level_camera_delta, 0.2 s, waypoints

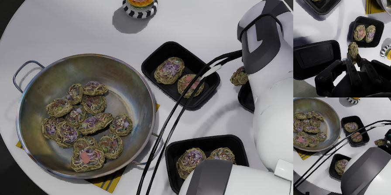R 246 946 569, -31 92 24, -75 -39 53, 20. Camera 1105, 0 88 47, 100 0 0

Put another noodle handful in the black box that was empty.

R545511511510492508480
